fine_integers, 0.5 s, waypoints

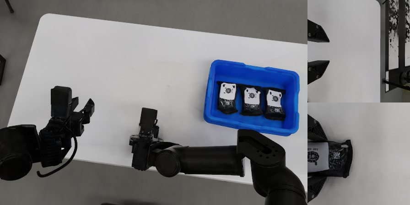R 361 57 15, 34 0 -94, 1 -100 0, 68. L 411 268 209, 70 1 -71, 1 -100 0, 36. Camera 145 2 1110, 31 5 -95, 14 -99 0
36056,5682,1472,-30921,-84,-5470,6824,41121,26773,20921,-29021,-88,-11879,3618

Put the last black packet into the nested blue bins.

36056,5682,5472,-30996,-24,-5500,2762,41166,26780,20953,-29051,-96,-11872,3606
